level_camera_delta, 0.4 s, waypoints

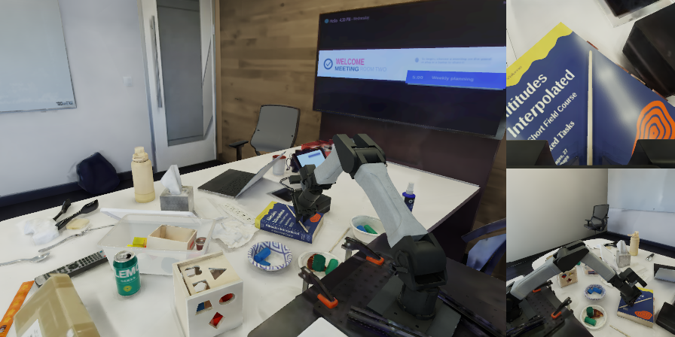R 207 587 1026, -17 78 60, 96 1 27, 27. Camera 642, 1 34 94, 100 -3 0

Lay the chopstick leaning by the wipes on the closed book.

R527461492499517501501
